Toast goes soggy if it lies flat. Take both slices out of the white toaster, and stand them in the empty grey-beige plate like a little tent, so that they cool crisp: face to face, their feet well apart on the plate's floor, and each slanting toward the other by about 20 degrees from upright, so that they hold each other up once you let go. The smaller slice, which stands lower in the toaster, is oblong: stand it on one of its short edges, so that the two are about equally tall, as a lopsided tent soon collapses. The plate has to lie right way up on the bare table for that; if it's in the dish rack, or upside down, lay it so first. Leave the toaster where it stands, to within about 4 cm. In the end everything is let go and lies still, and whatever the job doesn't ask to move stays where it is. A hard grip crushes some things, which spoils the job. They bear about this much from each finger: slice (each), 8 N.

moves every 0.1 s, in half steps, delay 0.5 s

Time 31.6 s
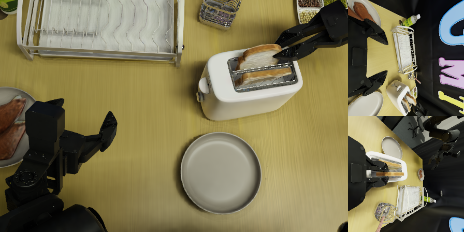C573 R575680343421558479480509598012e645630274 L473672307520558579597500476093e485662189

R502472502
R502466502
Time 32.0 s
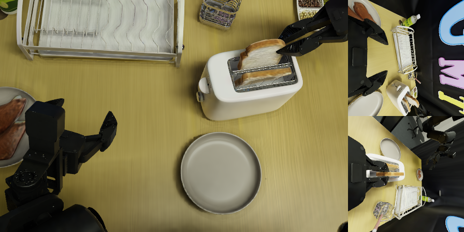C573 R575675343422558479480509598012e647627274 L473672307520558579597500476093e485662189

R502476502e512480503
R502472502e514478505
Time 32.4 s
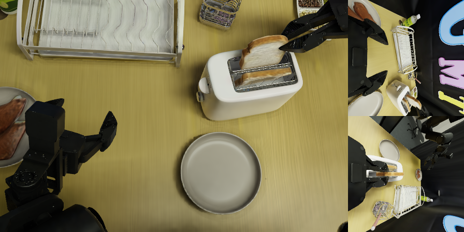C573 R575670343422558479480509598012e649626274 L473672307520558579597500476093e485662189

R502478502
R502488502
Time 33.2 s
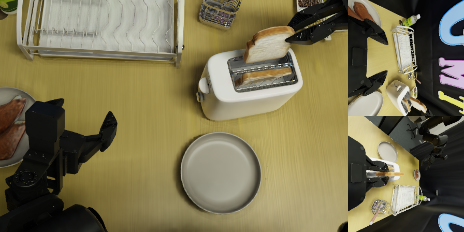C573 R575662343422558479480509598012e652621275 L473672307520558579597500476093e485662189

hold
hold
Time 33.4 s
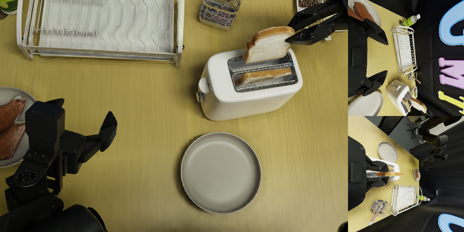C573 R575662343422558479480508598012e652621275 L473672307520558579597500476093e485662189

hold
R498496498500502500500e504500496
R494488496498506504500e517500489
R489478487497512510500e529502480
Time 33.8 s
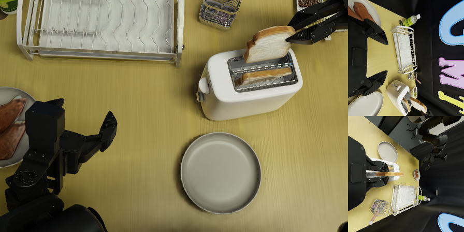C573 R575661343421558479480508598012e652621275 L473672307520558579597500476093e485662189

R489476477493516512500e544504466
R488474461491518512500e550502459
R489476447487520509500e557498451
R490484429484516507500e557494447
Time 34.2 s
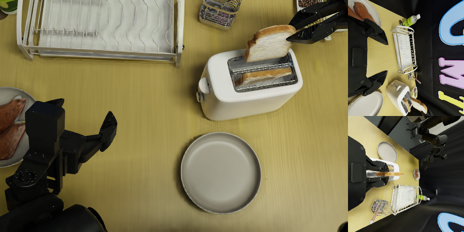C573 R575659343420557481482508598012e653621274 L473672307520558579597500476093e485662189

R491494417482514501500e553490447
R493506405482512495500e549486449
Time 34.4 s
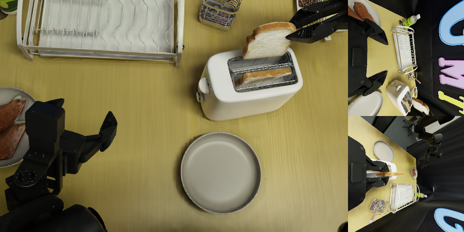C573 R573656342416553485488510599012e657621271 L473672307520558579597500476093e485662189

R496512400482506493500e545484450
R497518406482504491500e534484460
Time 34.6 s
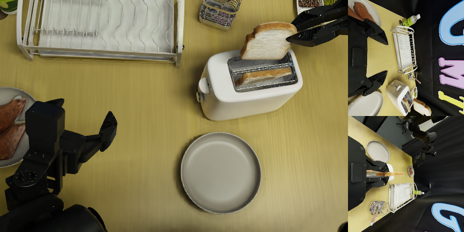C573 R572654338414550489494513599012e662621268 L473672307520558579597500476093e485662189

R500518424486502491500e526486469
R501512450492500494500e515492481
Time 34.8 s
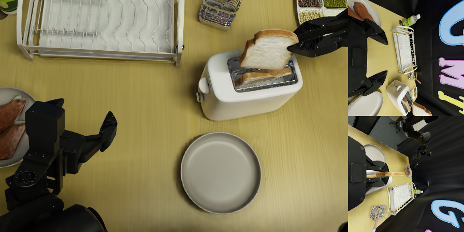C573 R571652329412547492502521598012e669619261 L473672307520558579597500476093e485662189

R501508480e506498492
R498504494
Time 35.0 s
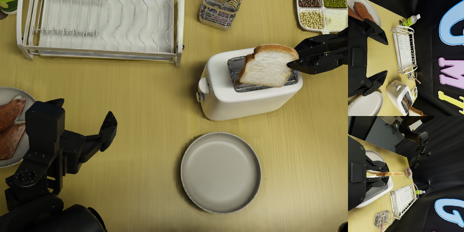C573 R571653322413548492505526597012e672618257 L473672307520558579597500476093e485662189

R500504498
R500504498
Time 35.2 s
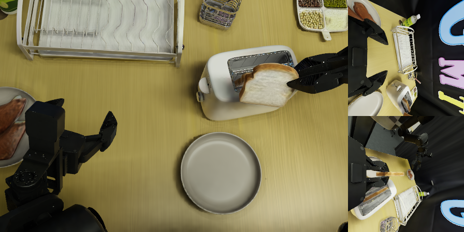C573 R571654313414550490508531595012e676616254 L473672307520558579597500476093e485662189

R500502498
hold
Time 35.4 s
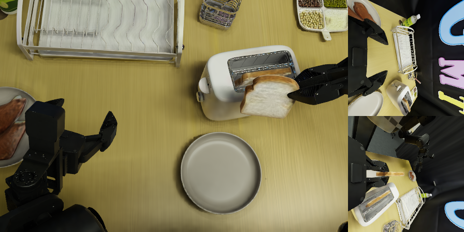C573 R571655309415552489508533594012e677616252 L473672307520558579597500476093e485662189

hold
hold
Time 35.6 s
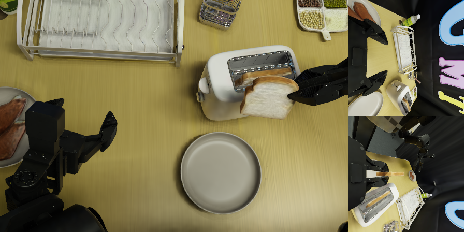C573 R571655309415552489508533594012e677616252 L473672307520558579597500476093e485662189

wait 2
R497528490500500498500e502506494
R488592459500500494500e505520476
R481660409499498490500e508534456
R472688352494494492500e509540440
R464666320492494496500e512536437
R466618324490494501500e509526442
R475564372492496504500e506514460
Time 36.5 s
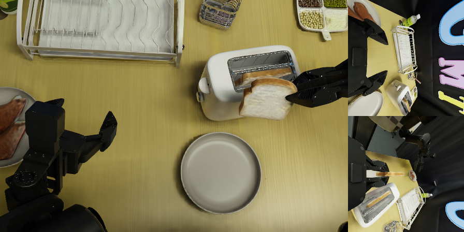C573 R570659308416553490509532594012e677617250 L473672307520558579597500476093e485662189

R491526443e503504484
R499504488
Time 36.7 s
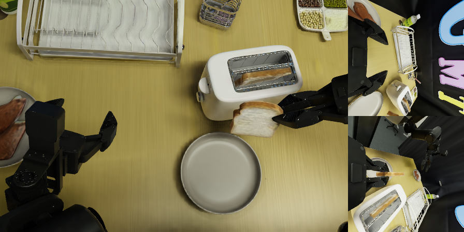C573 R568677298417556491510530595012e678620246 L473672307520558579597500476093e485662189

hold
hold
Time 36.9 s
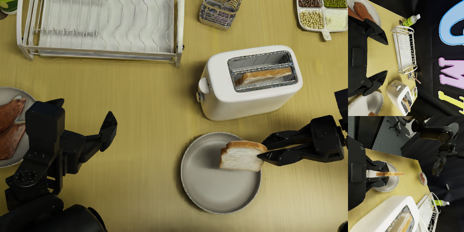C573 R564692281418556488508532594012e679623240 L473672307520558579597500476093e485662189

hold
L508498502506506506500
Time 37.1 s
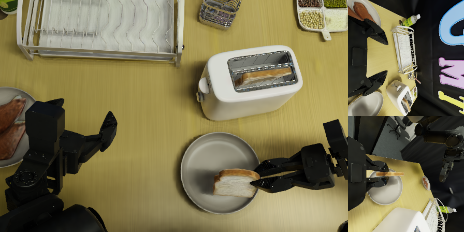C573 R562698269418555486507535593012e680625236 L473672307520558579597500476093e485662189

L518496505511510513500
L528502506515516517500
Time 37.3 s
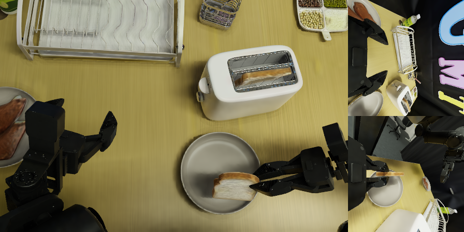C573 R562698269418555486507535593012e680625236 L473672307520558579597500476093e485662189

L534502508519520521500e497472438
L534504506519520521500e480464435
L534504502517520523500
L534504504519520525500
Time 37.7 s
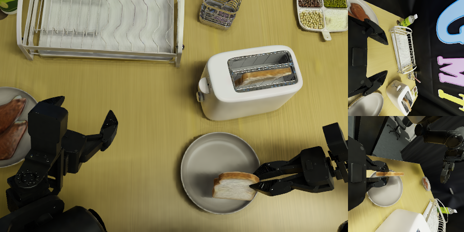C573 R562697269418555486507535594012e680625236 L475671308520555581596506472093e486661186

L536504506519522523500e454462463
L536506506519522523500e439462473
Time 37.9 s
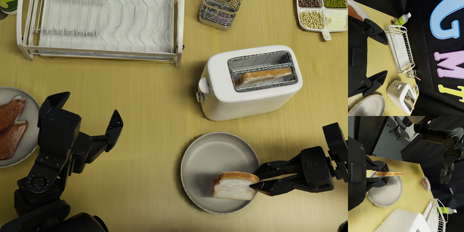C573 R562698269418555486507535594012e680624236 L478670310522550584593516467093e487659180

L534506506519522525500
L536506506517522523500
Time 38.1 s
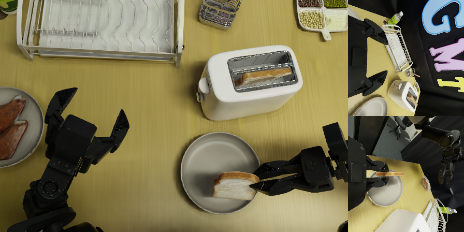C573 R562698269418555486507534594012e680624236 L481669311524545586588527462093e485656175

L536502506519520523500
L536500508521520523500e458484506
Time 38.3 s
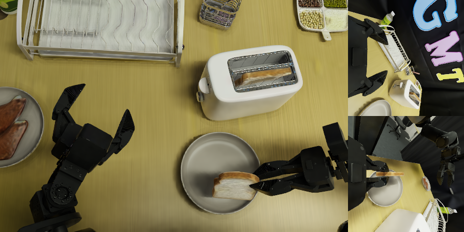C573 R562698269418555486507534594012e680624236 L485668312526540588583538458093e481652171

L536502508519522523500e455486513
L536504508519522525500
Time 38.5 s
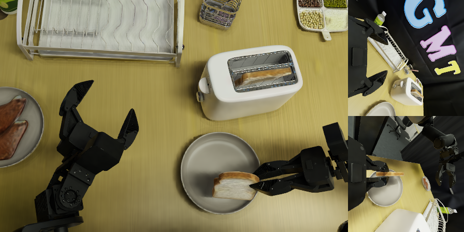C573 R562698269418555486507534594012e680624236 L488668313530536588575549455093e477649170

L535500510521522525500
L536500508521522523500
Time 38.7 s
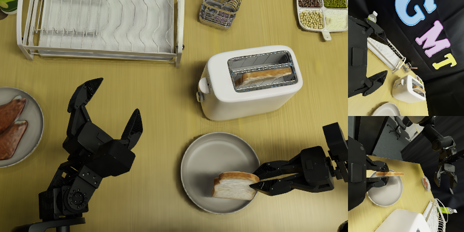C573 R562698269418555486507534594012e680624236 L492667314533532589567559454093e473648170

L533500510521522523500
L533502510521522523500
